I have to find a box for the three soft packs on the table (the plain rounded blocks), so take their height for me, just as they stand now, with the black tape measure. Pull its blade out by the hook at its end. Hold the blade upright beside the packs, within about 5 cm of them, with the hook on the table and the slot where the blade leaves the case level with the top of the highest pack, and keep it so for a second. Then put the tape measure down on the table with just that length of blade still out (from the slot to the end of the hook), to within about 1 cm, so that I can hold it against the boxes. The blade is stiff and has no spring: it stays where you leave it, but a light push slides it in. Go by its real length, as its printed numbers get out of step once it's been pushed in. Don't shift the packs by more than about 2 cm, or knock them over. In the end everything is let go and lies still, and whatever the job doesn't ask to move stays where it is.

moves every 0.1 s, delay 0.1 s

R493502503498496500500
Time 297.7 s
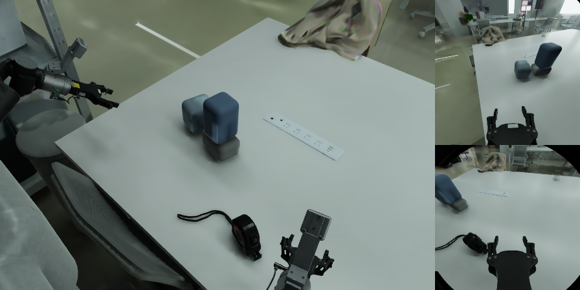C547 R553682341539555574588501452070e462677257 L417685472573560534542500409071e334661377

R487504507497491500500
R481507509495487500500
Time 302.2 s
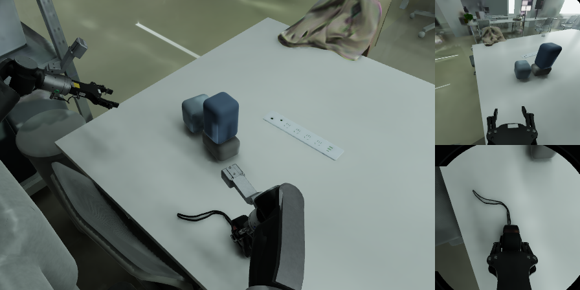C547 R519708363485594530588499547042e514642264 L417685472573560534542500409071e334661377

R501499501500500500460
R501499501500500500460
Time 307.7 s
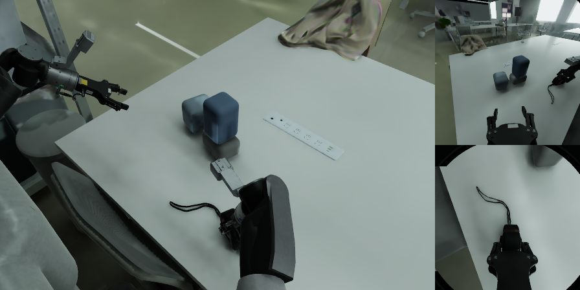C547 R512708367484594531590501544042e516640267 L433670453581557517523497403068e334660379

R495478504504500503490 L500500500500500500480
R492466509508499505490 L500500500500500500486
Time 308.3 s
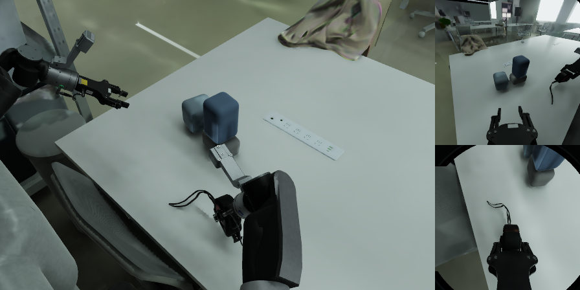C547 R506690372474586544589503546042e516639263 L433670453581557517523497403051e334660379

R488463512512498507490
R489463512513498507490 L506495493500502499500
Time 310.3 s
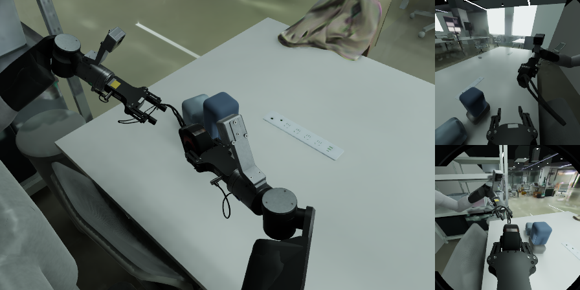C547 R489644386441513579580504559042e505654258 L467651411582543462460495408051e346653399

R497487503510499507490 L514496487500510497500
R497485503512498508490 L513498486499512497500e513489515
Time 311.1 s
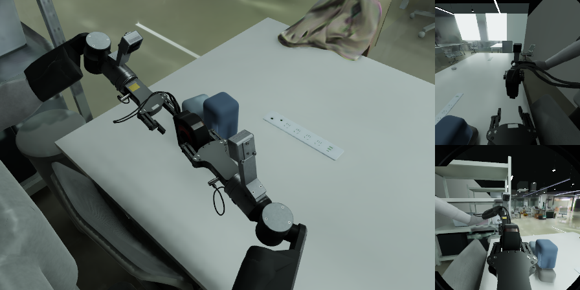C547 R487638387438483576577502563042e498662263 L475648401570536439435498424051e357647408

R500493501507499504490 L503502500501506499500
R500491500510499506490 L504500497500508498500
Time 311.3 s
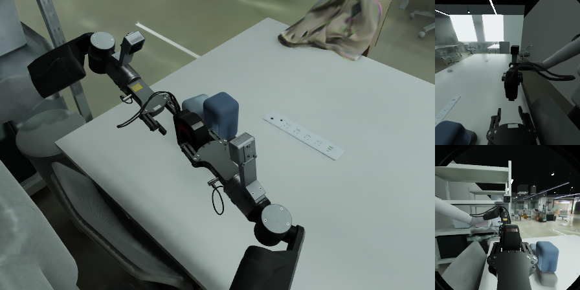C547 R487638387438479575577502564042e496664265 L475649401568537436432499427051e358644409

R500491501510499507490 L505500496499510498500
R500492501509499506490e496504508 L505500496499509498500e513487510
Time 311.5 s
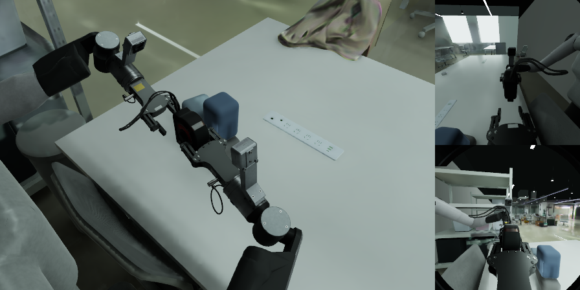C547 R486637387438471573576501565042e495665266 L475649400563535431426499432051e361643411

R501493501506500503490 L504500499500504499500e505489507
R501496501 L501501502
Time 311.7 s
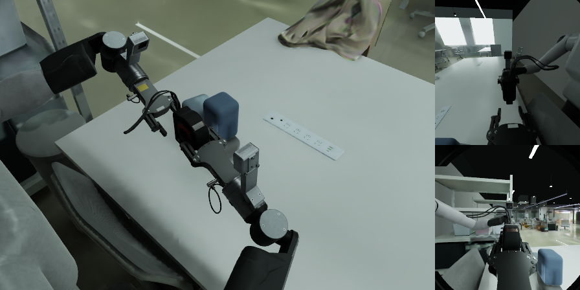C547 R487637388439467572576501565042e494666267 L476649399561534428424500435051e363642412

R501494500
R501494500
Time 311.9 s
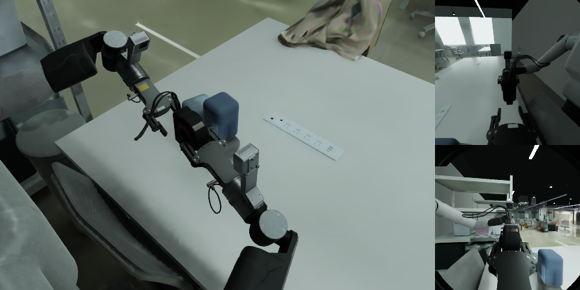C547 R487637388439467572576501565042e494666267 L476649400561534429424500435051e363641412

R500494500
R500494500
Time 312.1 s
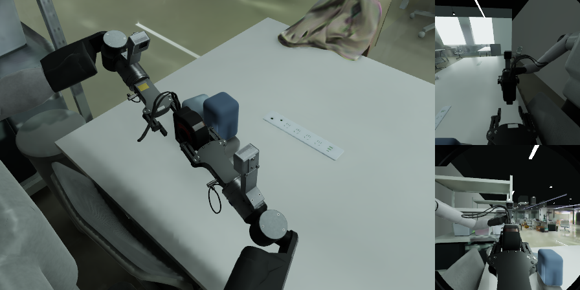C547 R487637388439467572576500565042e494666267 L476649400561534429424500435051e363641412

R501495500
R501497500
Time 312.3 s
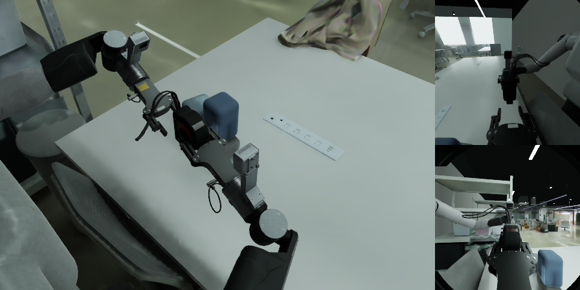C547 R487636388439466572576500565042e494666267 L476649400561534429424500435051e363641412

hold
hold
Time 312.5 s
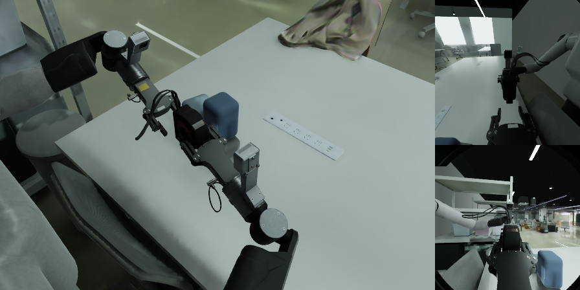C547 R487636388439466572576500565042e494666267 L476649400561534429424500435051e363641412

hold
L506504493
L511507487
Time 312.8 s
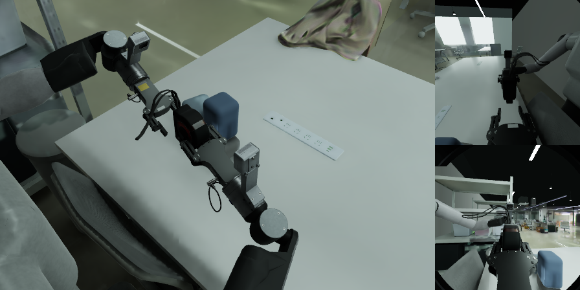C547 R487636388439466572576500565042e494666267 L477649400562535430425500434051e363641412

L508506486
L506505488499500500490e498493503
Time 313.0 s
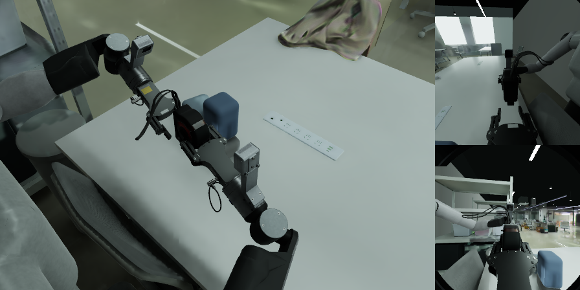C547 R487636388439466572576500565042e494666267 L479650397561535429424500435051e364641412

L507505489499500500490e497490505
L505506490500501500493
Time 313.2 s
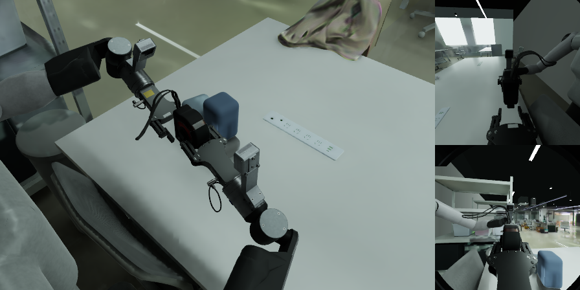C547 R487636388439466572576500565042e494666267 L481651395562534429425500434042e364640413

L505503492
L504502492
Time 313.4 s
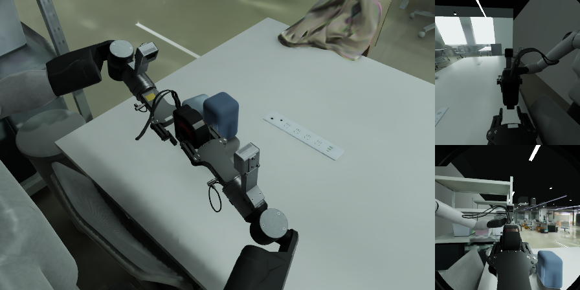C547 R487636388439466572576500565042e494666267 L482652394562534429425500434041e364640413

L504503491e500494503
L504503492e500492504
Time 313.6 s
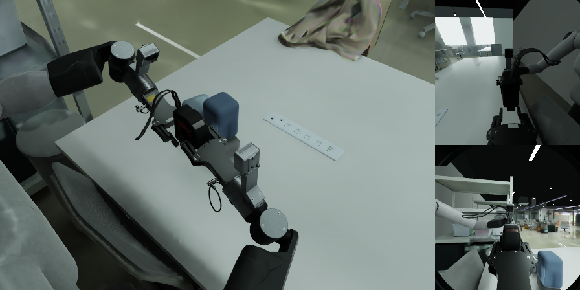C547 R487636388439466572576500565042e494666267 L483653392562533429425500434041e364639414

L503503494
L503501495
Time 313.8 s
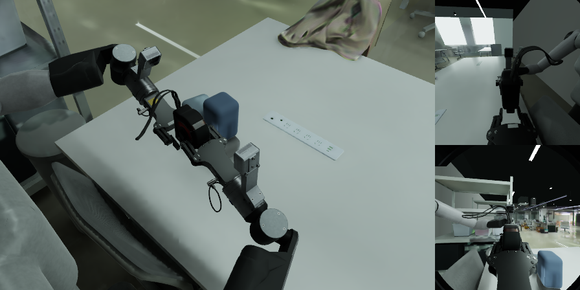C547 R487636388439466572576500565042e494666267 L483653392562534429425500434041e364638414

L502500496500500500460
L501499497500500500460
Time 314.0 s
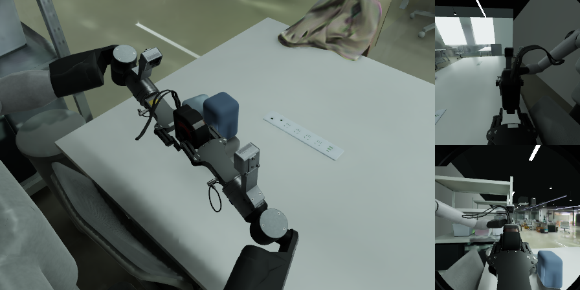C547 R487636388439466572576500565042e494666267 L484653391562534429425500434026e365638414

L500500498500501500473
L500500499500500500478
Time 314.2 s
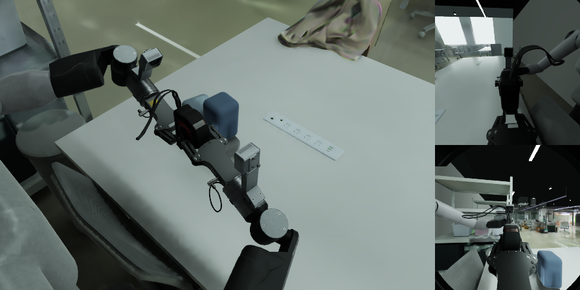C547 R487636388439466572576500564042e494666267 L484653391562534429425500434023e365638414

L500500499500500500478
L500500499500500500478
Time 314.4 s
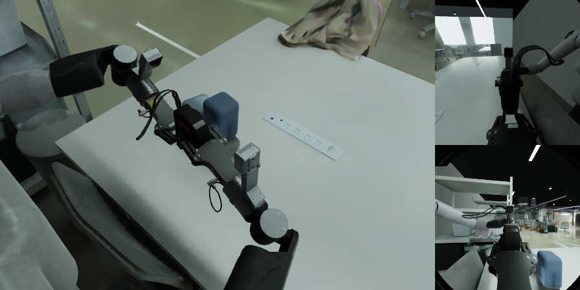C547 R487636388439466572576500565042e494666267 L484653391562534429425500434023e365638414

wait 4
R499498500 L500504500
R499497500 L500508500
R499493500 L500518500
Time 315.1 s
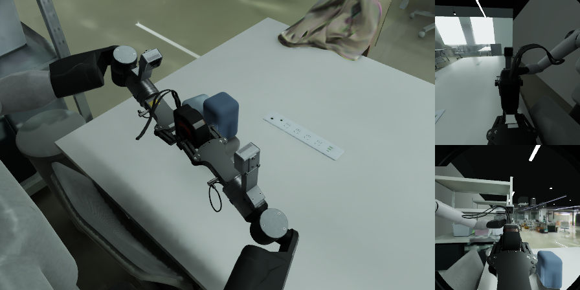C547 R487635388439466572576500564042e494666267 L484655391562534429425500434023e364639414

R500490500 L501525499
R500486500 L501533499
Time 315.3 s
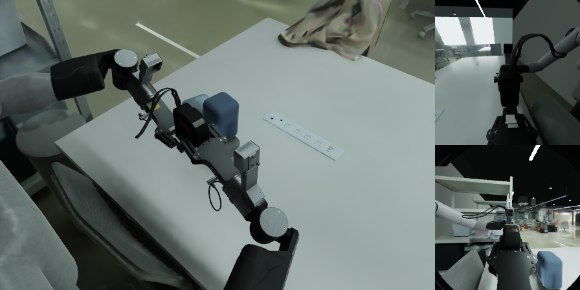C547 R487633388439466572576500564042e495665267 L484659391562534429424500434023e365640413

R499484500e508493498 L501536500e502504498
R499483500e509493498 L500539500e503504498
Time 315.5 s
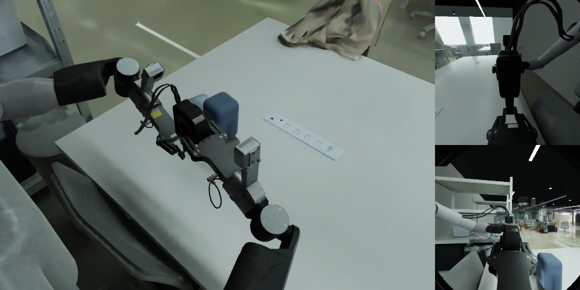C547 R487630388440466572577500564042e496664267 L484666390562534429424500435023e365641413

R499485499 L500539501
R500490499 L500527501
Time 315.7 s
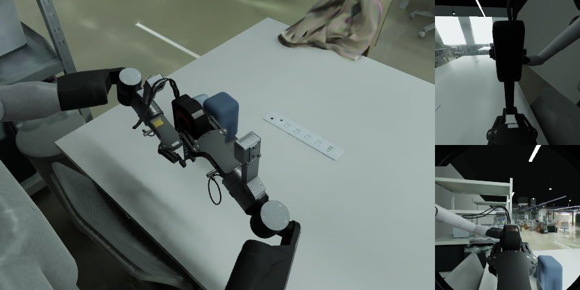C547 R487628388439466572576500564042e497663267 L484673390562534429424501435023e366642412

R500489499 L500527501
R501486500 L500532502
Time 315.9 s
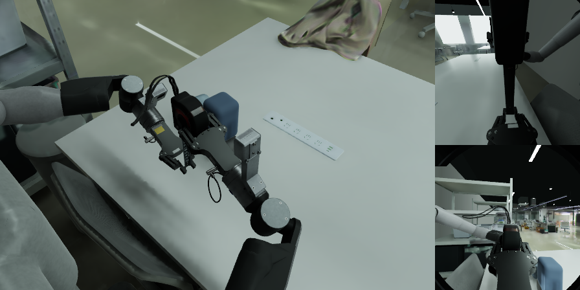C547 R487626388439466572576500565042e498663267 L484678390562534429424501435023e367644411

R501484499 L499536502
R501486499 L500531502
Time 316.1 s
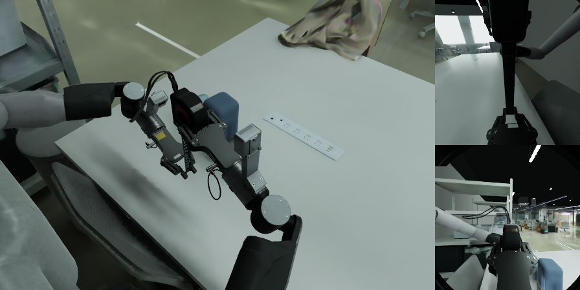C547 R486623388439466572576500565042e498662267 L484685390562534429424501435023e368646410

R501490499 L500522502
R501492499 L500516502e504498501
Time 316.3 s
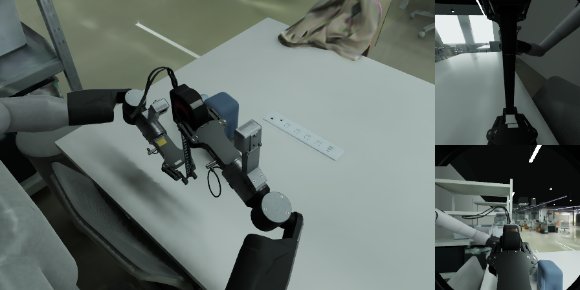C547 R486621388439466572576500565042e499662267 L484690390562533429424500435023e369647409

R501495499 L499508502500500500518e502496503
R502496499 L499504503500500501518
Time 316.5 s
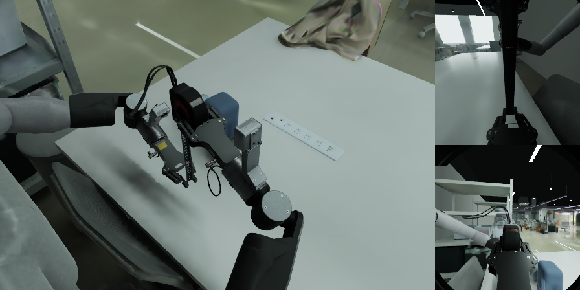C547 R486621388439466572576500565042e499662267 L484691390561533429424500435024e370647409

R502498500 L499501503500500501516
R502499500
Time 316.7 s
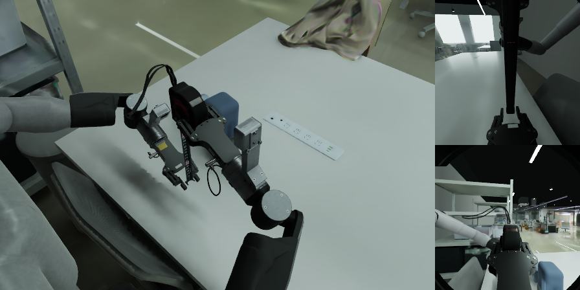C547 R486621388439466571576500565042e499662267 L484692390562534429424500435040e370647410

R502499500
R502499500
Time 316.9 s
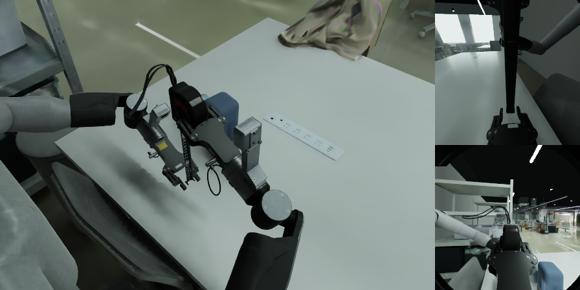C547 R486620388439466571576500565042e499662267 L484692391561534429424500435040e370647410

R502499500
L493496509500499500516
L486492517500499500516
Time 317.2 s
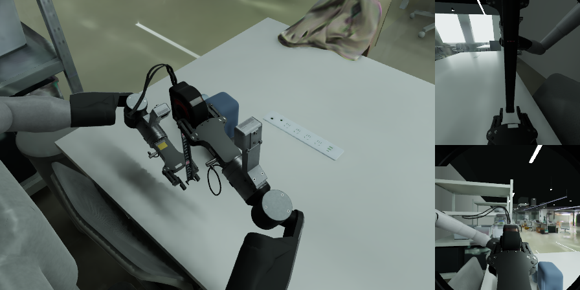C547 R487620388439466572576500565042e499662267 L483691391561534429424499435045e369646410

L481489524500496500510
L481488525501493499500
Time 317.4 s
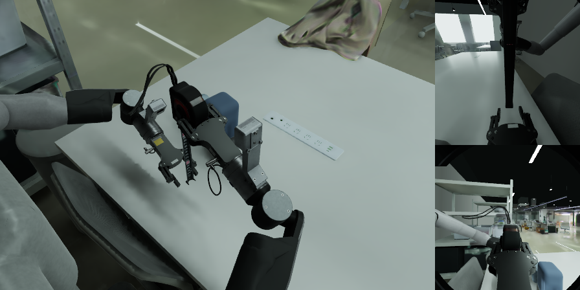C547 R487620388439466572576500565042e499662267 L480689396563533430426499433055e366645411

R505506509500502500490 L481491523501490500500
R509513518499504500490 L482492520500487500500
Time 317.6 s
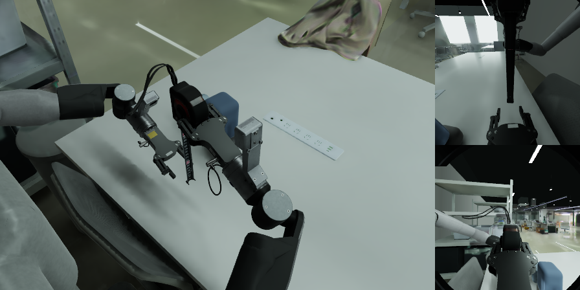C547 R488622390441466573578500563042e499662269 L476686402570534437433500426055e358642411

R510519526499506500490 L484493516500486500500
R511520528500506500490 L485495513500486501500
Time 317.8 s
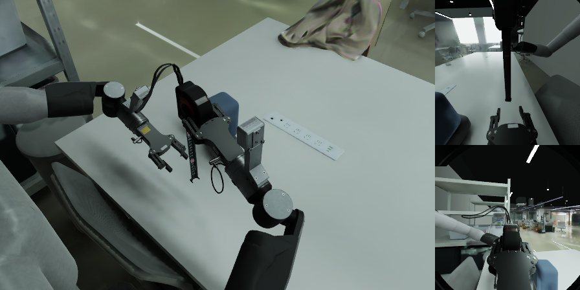C547 R490624394443466575580500560042e498663271 L474685405575534443439501421055e353640410

R508516522500504501490 L489497508499490501500
R508515522500505501490 L490497507500491500500
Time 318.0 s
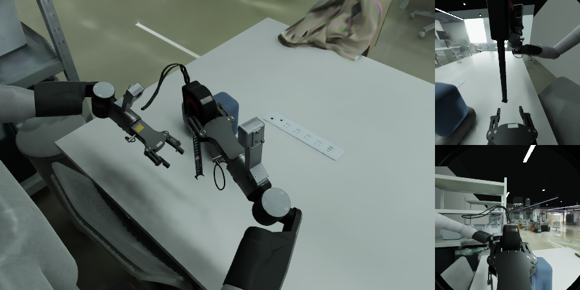C547 R493628399446466577582500557042e497663274 L471684407579534449445500416055e348638409

R510518526500506500490 L491496509500489500500
R510519527499506500490 L490497508500489500500
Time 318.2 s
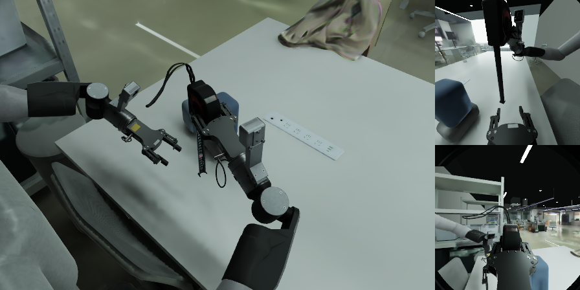C547 R495631403450466579585500553042e497664277 L470683409583533455452500412055e344636409

R510519527499506500490 L490498507500490501500
R510521526500506500490 L491497506500491501500
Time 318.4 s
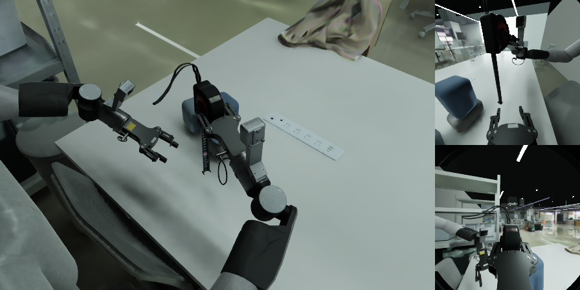C547 R498635409454466582587500549042e496664281 L468682411586534462459500409055e340634408

R506517520500504500490 L493497505500494500500
R504518516500503500490 L495499503500496500500
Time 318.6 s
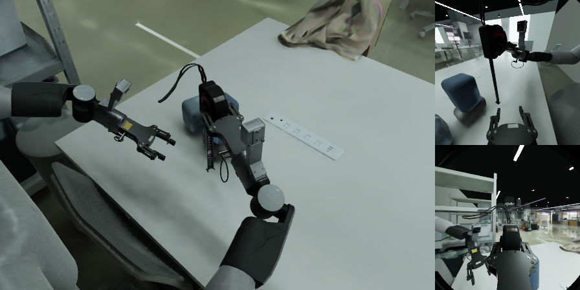C547 R500639413457466584589501546042e495665284 L467682412588534466464500407055e338632407

R504518514500503499490 L496499503500496500500
R502516511 L497499501
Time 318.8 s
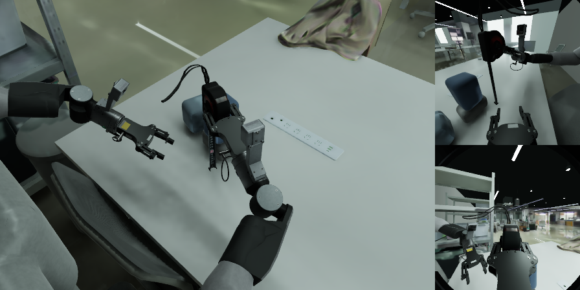C547 R501643416459466585590500544042e494665287 L467682413589534469467500406055e336631407

R500513506e493502509
R498513503e493503507
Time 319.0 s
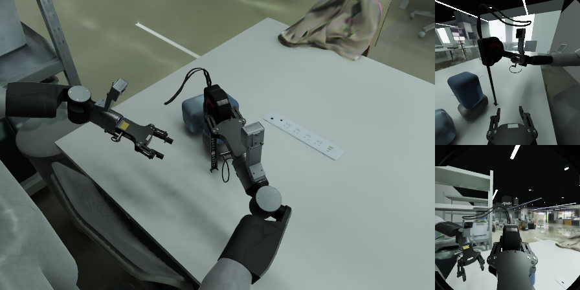C547 R501645417459467585590500544042e493665289 L466682413589534469467500406055e336631407

R499513502
R498509501
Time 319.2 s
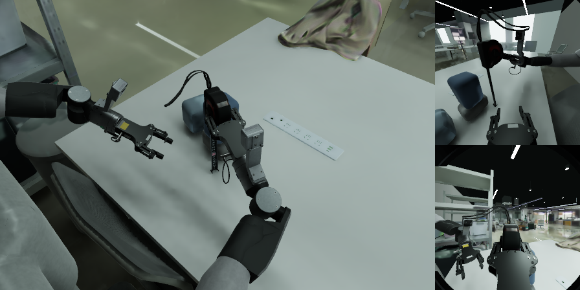C547 R502648417459466585590500543042e492665290 L466682413589534469467500406055e336631406

R498508501
R497508500
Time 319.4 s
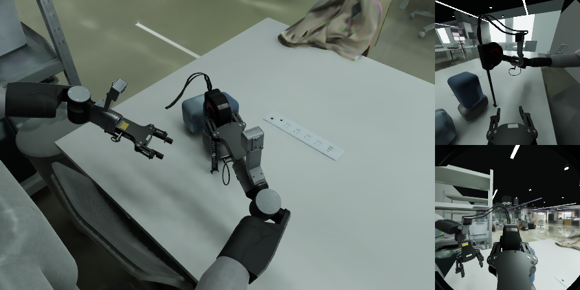C547 R502649417459466585590500543042e492665290 L466681413589534469467500406055e336631406

R497509500
R497509500
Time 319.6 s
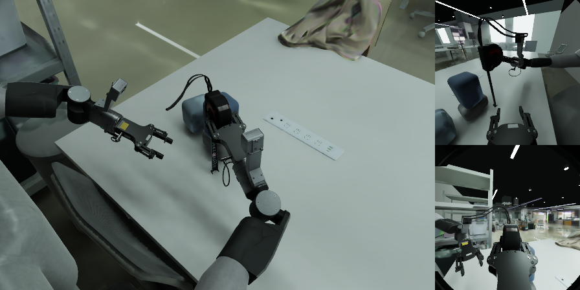C547 R502650417459466585590500543042e491665290 L466681413589534469467500406055e336631406

R497510501
R497510501
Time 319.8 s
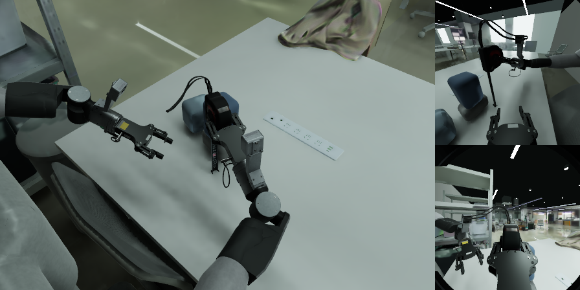C547 R502651417459466585590500543042e491665291 L466681413589534469467500406055e336631406

R496507500
R497503500
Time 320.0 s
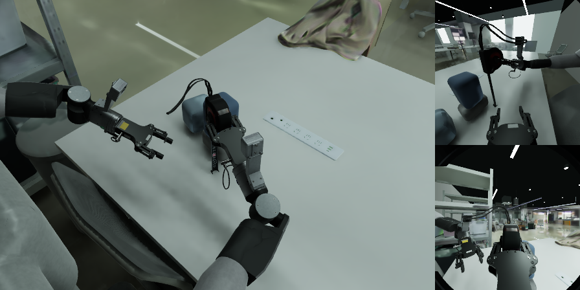C547 R502652417459466585590500543042e491665291 L466681413589534469467500406055e336631406

R497502500
R497502500
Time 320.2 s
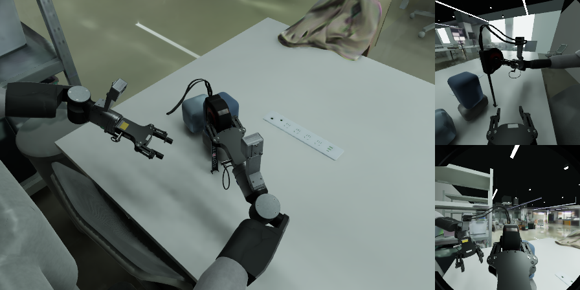C547 R502653417459466585590500543042e491665291 L466681413589534469467500406055e336631406

R497502501
R497502501
R497501500
hold
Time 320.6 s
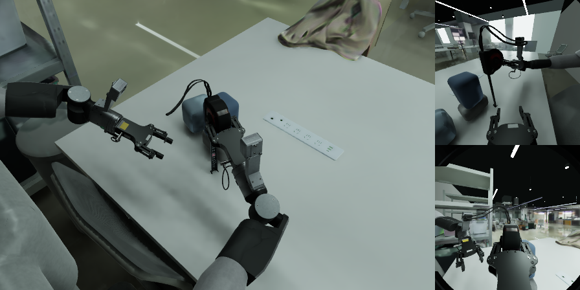C547 R501653417459466585590500544042e491666291 L466681413589534469467500406055e336631406

hold
hold
